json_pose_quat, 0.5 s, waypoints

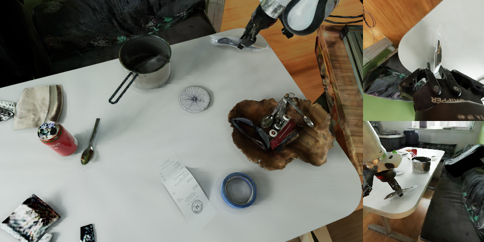R 473 -164 24, 34 -5 -94, 21 98 2, 30. Camera 640 525 680, 4 -46 -89, -100 -8 -1
{"arm": {"position": [0.473, -0.164, 0.024], "rotation": [0.175, 0.103, 0.979, -0.009], "gripper": 0.030}}

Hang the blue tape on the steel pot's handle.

{"arm": {"position": [0.475, -0.172, 0.026], "rotation": [0.185, 0.103, 0.977, -0.017], "gripper": 0.050}}
